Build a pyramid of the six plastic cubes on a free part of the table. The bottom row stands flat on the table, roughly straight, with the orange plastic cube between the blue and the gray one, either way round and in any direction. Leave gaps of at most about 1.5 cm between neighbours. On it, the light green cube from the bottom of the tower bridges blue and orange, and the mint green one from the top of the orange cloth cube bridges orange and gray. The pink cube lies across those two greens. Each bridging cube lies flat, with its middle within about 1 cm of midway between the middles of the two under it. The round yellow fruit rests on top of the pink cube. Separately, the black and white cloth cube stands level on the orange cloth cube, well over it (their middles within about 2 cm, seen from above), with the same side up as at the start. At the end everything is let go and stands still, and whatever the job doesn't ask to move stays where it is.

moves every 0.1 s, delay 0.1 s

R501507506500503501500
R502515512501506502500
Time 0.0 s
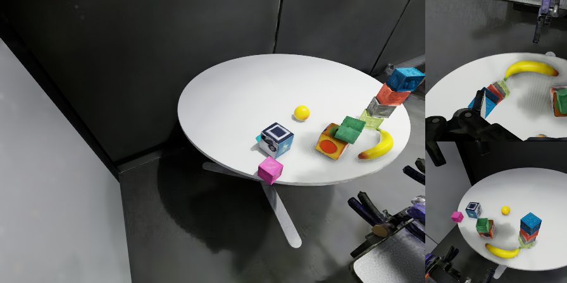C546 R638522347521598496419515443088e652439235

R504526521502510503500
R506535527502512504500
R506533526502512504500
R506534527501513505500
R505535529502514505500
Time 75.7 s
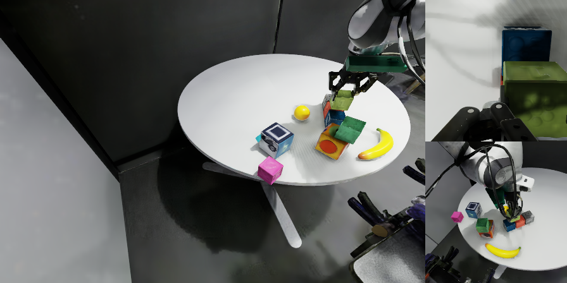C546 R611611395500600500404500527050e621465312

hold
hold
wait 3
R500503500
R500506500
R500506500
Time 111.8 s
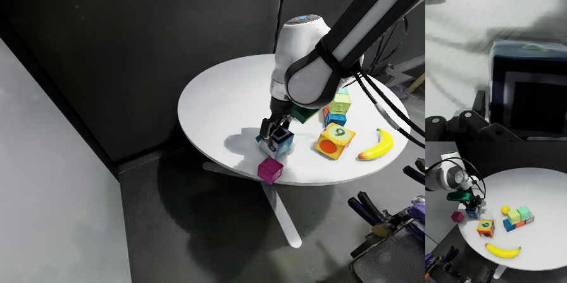C546 R547623364500600500422500437088e599472305

R502498498
R502499498
R502499498
R501500498
R501500499
hold
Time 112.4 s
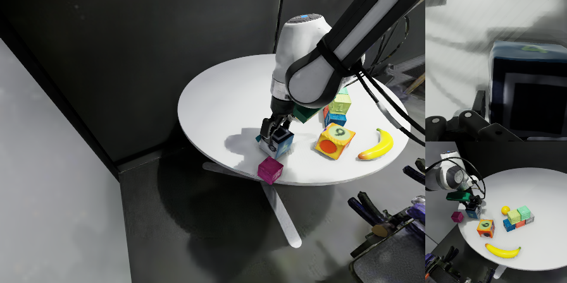C546 R547623363500600500422500438088e600472305

hold
hold
R500500500500500500460
R500500500500500500460
R500500500500500500460
R500500500500500500460
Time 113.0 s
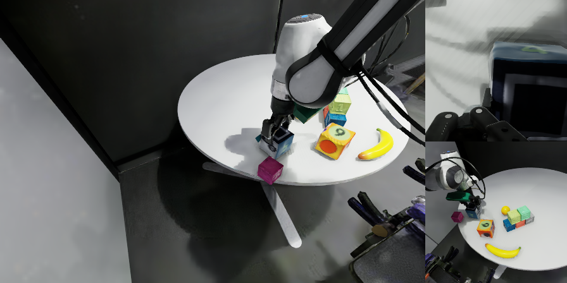C546 R547622363500600500422500438070e600472305

R500501500500500500460
R500501500500500500460
R500501500500500500460
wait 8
R500492500
R500484500
R502469500
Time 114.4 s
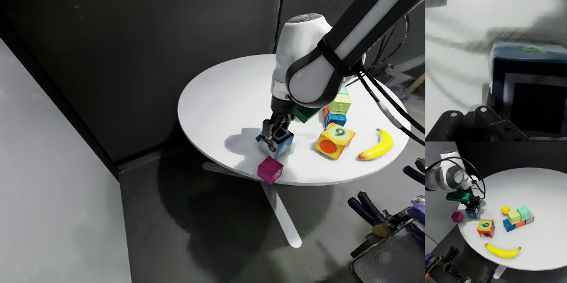C546 R547622363500600500422500438070e601470304

R504455499
R514442497500498499490
R524435495
R541439491500498500490
R555446489500498500490
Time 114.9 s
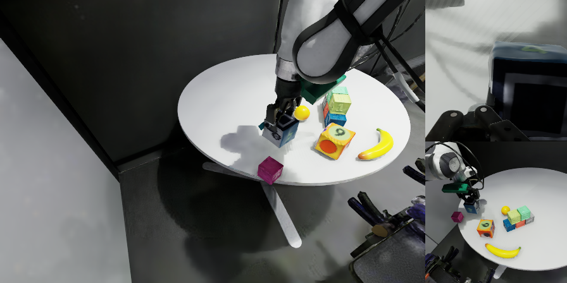C546 R551605364500600500423500436070e607461299

R560461487
R559473486500498500490
R553481486
R548485488500498500490
R544487491
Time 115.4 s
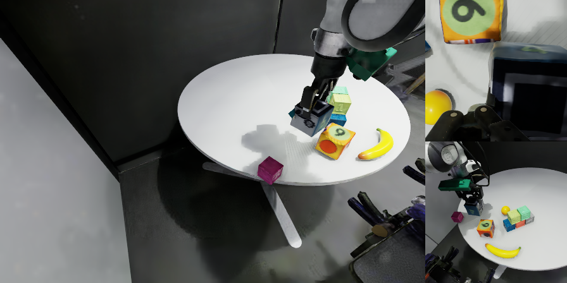C546 R573596361501600499425500434070e619450291

R540488494502498501490
R531490497502499502490
R526493498503499502490
R521496500503499502490
R518498501503499501490
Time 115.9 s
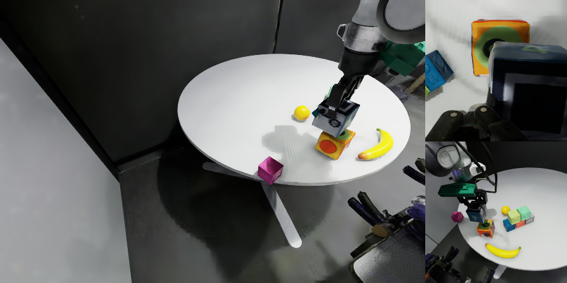C546 R586594358501600498426499433070e625446288

R516498502
R513497503
R511496504
R510496504503500501490
R509496505503500501490
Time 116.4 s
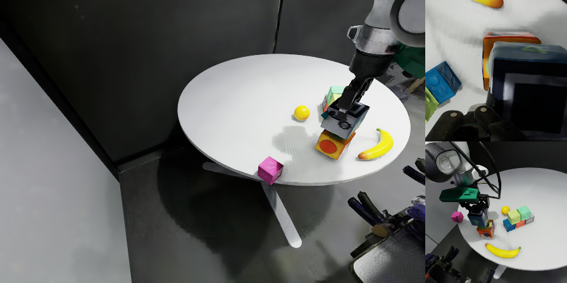C546 R592596357501600498426499432070e626445287

R509496505503500501490
R507496505503500501490
R505495505503500501490
R502495506503500501490
R501495506503500501490
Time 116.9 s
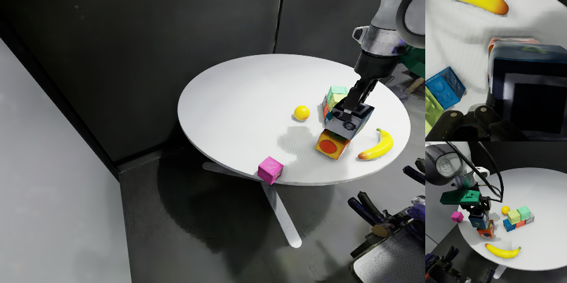C546 R594596356501600498427499432070e627445287

R500495507503500501490
R500495507503500501490
R500495505
R500496503
R500498501
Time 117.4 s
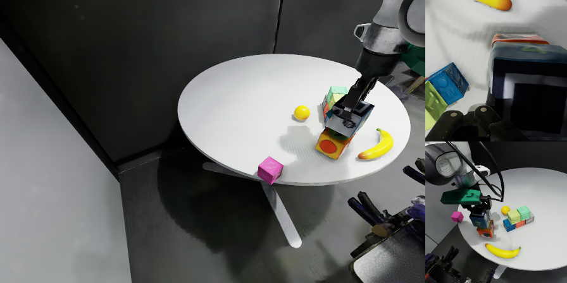C546 R594595358500600500426500432070e627445286

hold
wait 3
R499504500
R499507500
R498510500
R498511501
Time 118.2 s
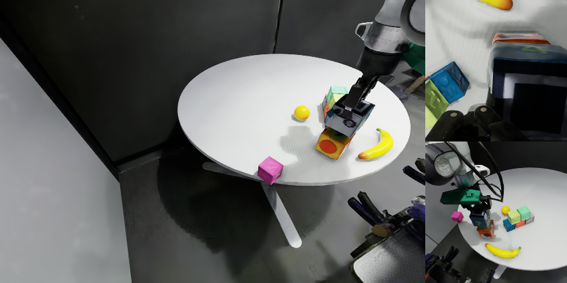C546 R594595358500600501426500432070e627445286

R498513501
R499515502
R499516502
R499514502
R498514502
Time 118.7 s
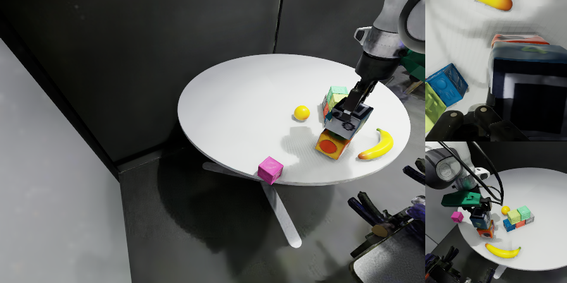C546 R594598357500600501427500432070e627446288

R498514503
R498513503
R498513503
R498513504
R498511504
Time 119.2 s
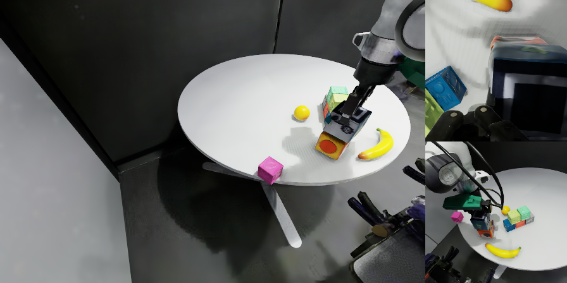C546 R594600357500600501427500432070e626447289

R498509504
R498508504
R497506504
R497505505
R498504505
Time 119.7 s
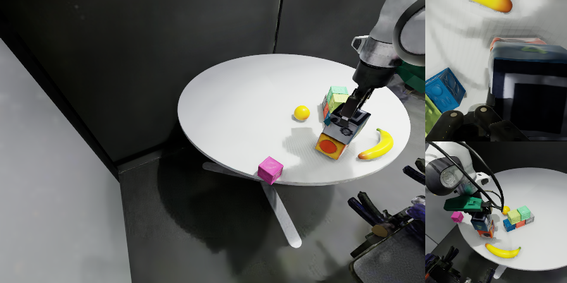C546 R594602357500600500427500432070e625448291

R499503504
R500501502
hold
hold
hold
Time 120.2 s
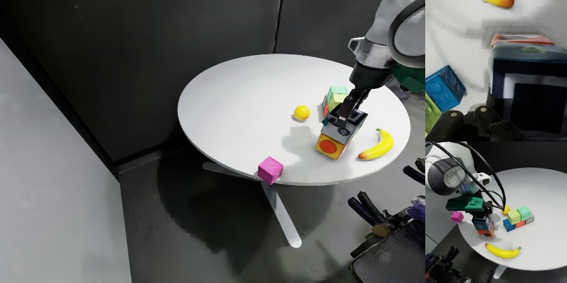C546 R594603358500600500427500432070e624449292

hold
R500499499499501500519
R500499499499501500519
R500499499499501500519
R500499499499501500512
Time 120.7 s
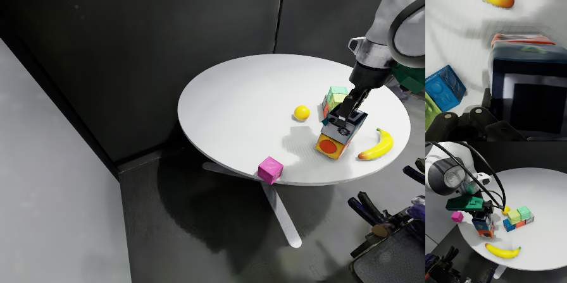C546 R593603359500600501426501432087e624449292

hold
hold
hold
hold
hold
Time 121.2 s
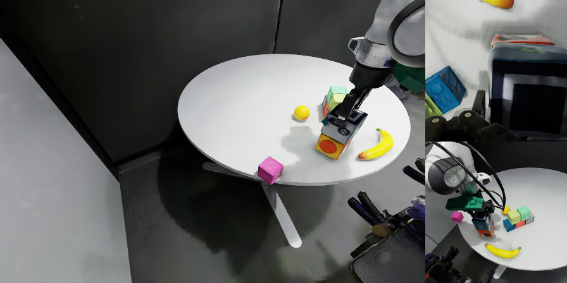C546 R594603358501600500426500432088e625448292

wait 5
R500491499
R500483499
R497468498
R494456497
R479453490
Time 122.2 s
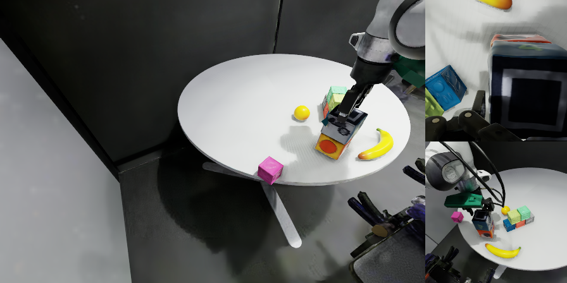C546 R593597358501600499426500433088e626446288

R465454483
R456470477
R452486475
R454499476
R457508479
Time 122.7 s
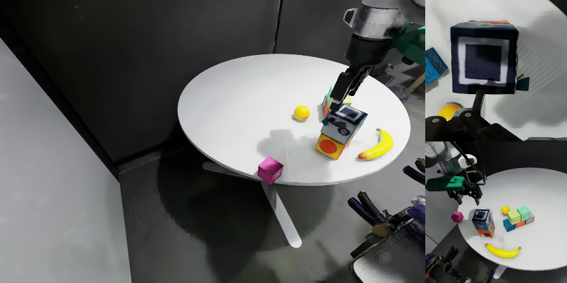C546 R578586351500600500426500433088e626442279

R458512482
R457515484
R456518486
R455519487
R455520488
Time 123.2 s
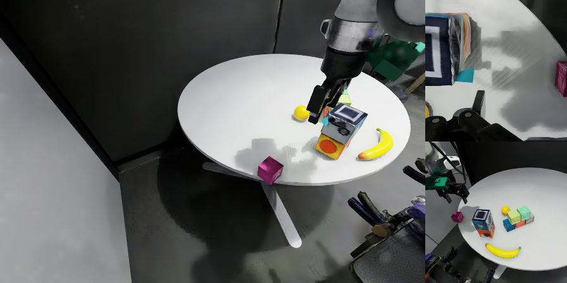C546 R562588343500600498425499433088e621444280

R454522488
R454524489
R455526489
R458533491
R461539492
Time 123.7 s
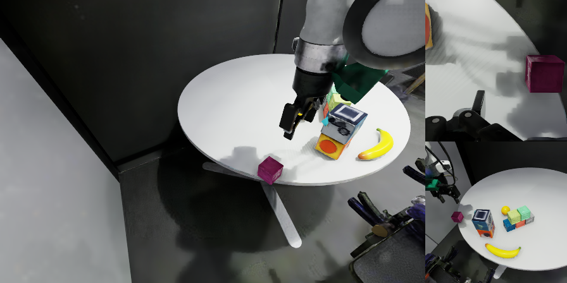C546 R547594336501600498425499433088e613448284

R466541494503500501500
R474535498
R483533502
R489531505
R493529507503499500500
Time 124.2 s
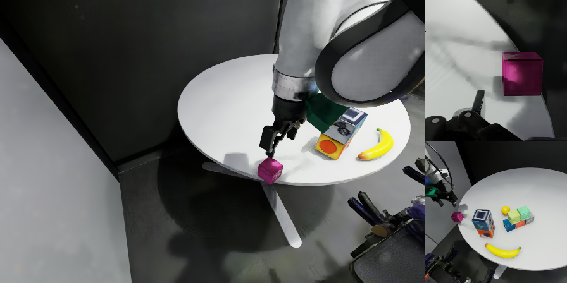C546 R539605333500600498424498434088e605455289

R494527506503499500500
R494524505503498500500
R494521504503498500500
R494519504503498500500
R494518504503498500500
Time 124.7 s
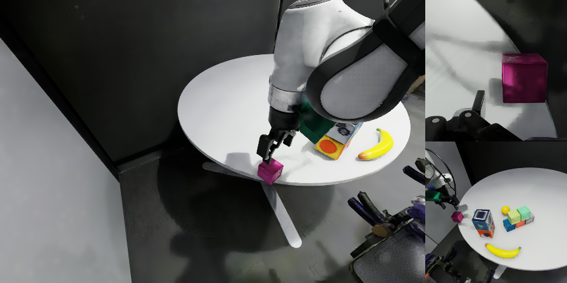C546 R538611333500600497424499435088e602458291

R495517504503498501500
R495517504503498501500
R496514504503499500500
R497512504503499500500
R497509504503498500500
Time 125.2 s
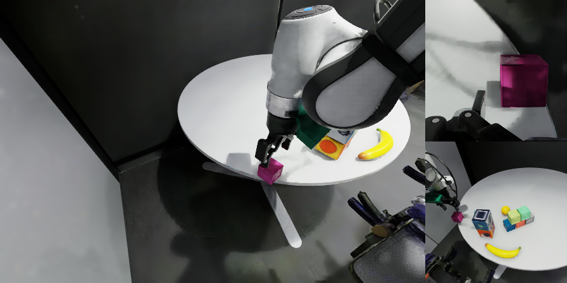C546 R537614333500600497424498435088e600460293

R497508504503498500500
R497508504503498500500
R498508504503498500500
R498507502503498500500
R498505501
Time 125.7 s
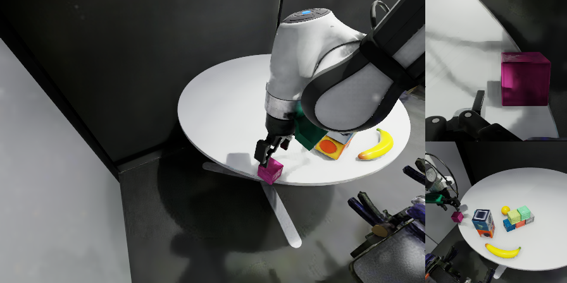C546 R537615334500600499425500434088e599461293

R499503501
hold
hold
hold
hold
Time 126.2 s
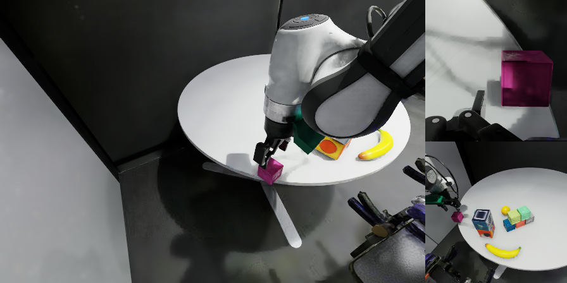C546 R536616334500600500426501433088e597462293

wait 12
R501502499
R501505499
R501508499
R501511500
R500513500499501501500
R500515501
R500515502
R499514502
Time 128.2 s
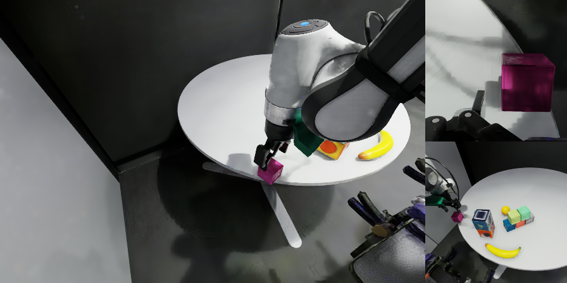C546 R537619333500600500426500433088e597464294

R498514503
R498514503
R497515504
R497515504
R497516505
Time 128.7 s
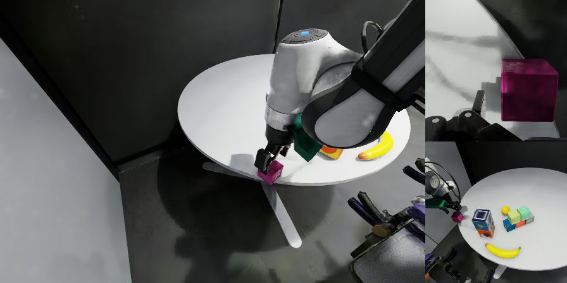C546 R537622333500600499425500433088e596466295

R497516505
R497516505
R497516505
R497516505
R497516505
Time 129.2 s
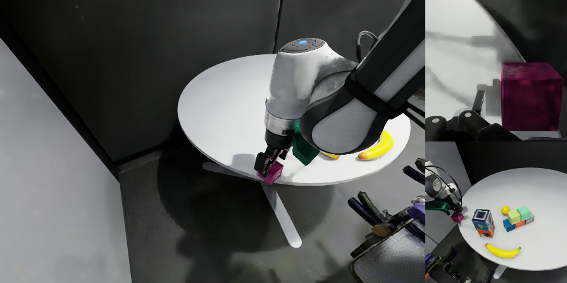C546 R537626333500600499425499434088e594468296

R497516505
R497513505
R496510505
R496508504
R497506504
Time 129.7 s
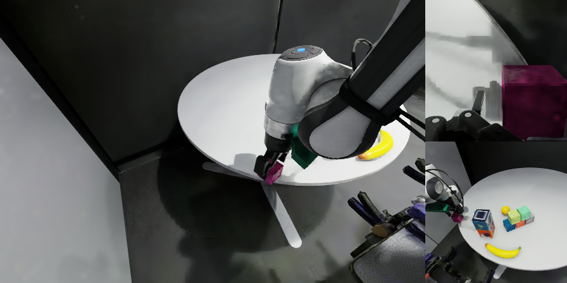C546 R537628333500600499425499434088e593470298

R497505504
R497505504
R498505503
R498504502
R499503501
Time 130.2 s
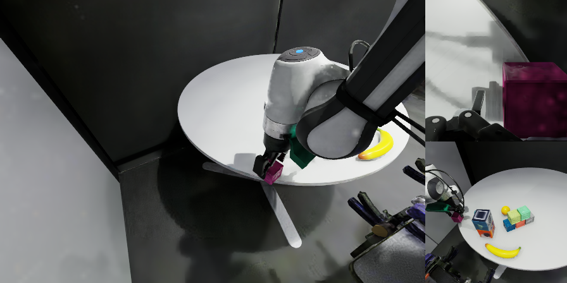C546 R537630334500600499425499434088e592471298

hold
hold
hold
hold
hold
R500499499500500500460
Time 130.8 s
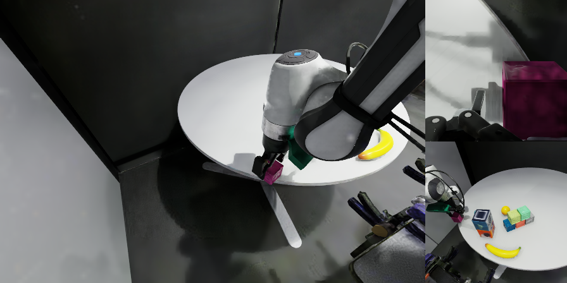C546 R537630334500600500425500434088e592472298

R500499499500500500460
R500499499500500500460
R500499499500500500460
R501499499500500500460
R501499500500500500460
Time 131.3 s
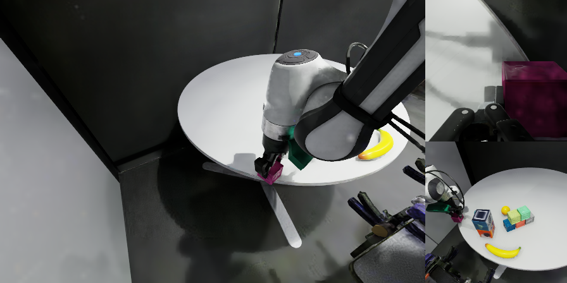C546 R536630334500600500425499434048e592472298

R501499499500500500460
R501499499500500500460
R501499499500500500460
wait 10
R501491499
R501482500
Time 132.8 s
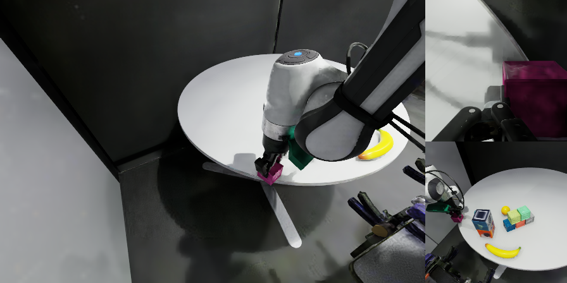C546 R536629334499600500425499434048e593470297

R500468500500503500490
R501456500500505499490
R502440498499509499490
R503429496498512499490
R507422498498515499490
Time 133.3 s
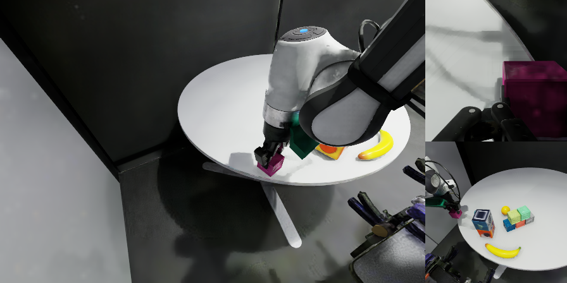C546 R536615336499600502421500439048e598462292

R512420500497516499490
R524427509497516499490
R535436518497516499490
R542455525497515500490
R543471528497514500490
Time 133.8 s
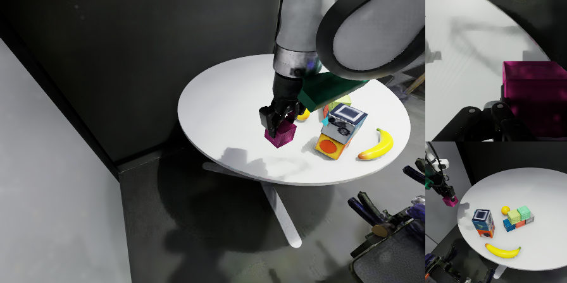C546 R542589342500600503410501456048e610449283

R541482527497512500490
R527491517497508500490
R525495517497507500490
R526496519497508501490
R531496524497509501490
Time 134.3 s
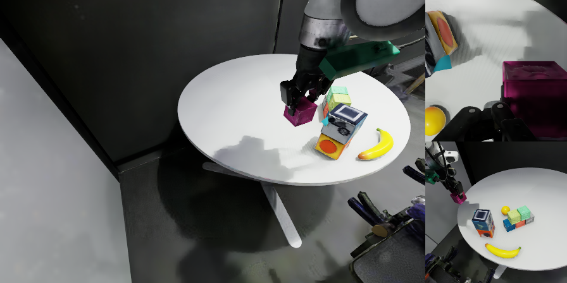C546 R555585351500600503405501468048e617446282

R524496519497507501490
R526495521497507501490
R527495522497507501490
R531495527497508501490
R523495521496505501490
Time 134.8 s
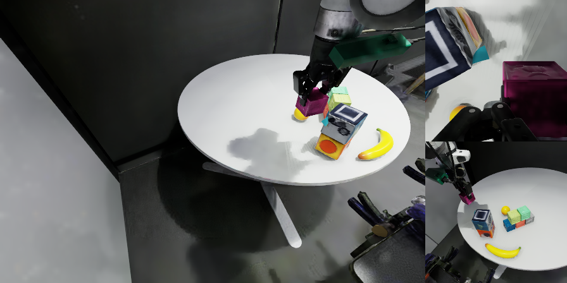C546 R566585360501600503402501479048e619446284

R524495523496505501490
R524495526497506501490
R528494531497507501490
R520495525497505501490
R521496527497505502490
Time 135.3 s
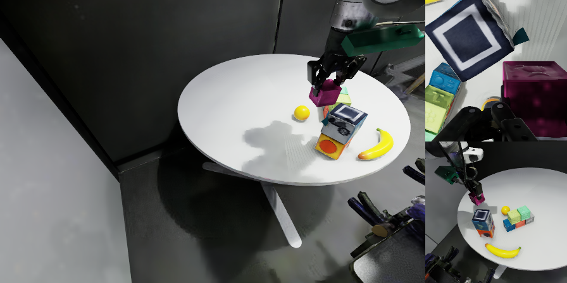C546 R579584369501600503400502490048e622446286

R522498529496506502490
R527498533496507502490
R520500528496505501490
R521501530497505501490
R522502532497506501490
